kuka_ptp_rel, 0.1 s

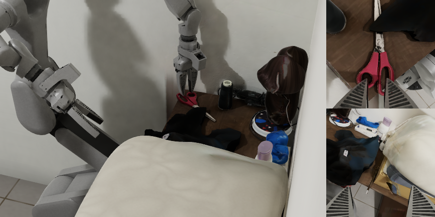R joints -139 -62 66 -167 114 -62 -56, 369 -264 221, 76 1 -64, 32 -88 36, 119. L joints -40 -13 -166 -91 -146 18 -34, 503 268 38, 0 0 -100, -60 -80 0, 33. Camera 971 -1390 1241, -26 76 -60, 95 32 0

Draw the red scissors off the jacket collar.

L: PTP_REL {A1 0.28, A2 0.03, A3 -0.01, A4 0.17, A5 -0.05, A6 -0.03, A7 0.08}
L: GRIP(33.4)
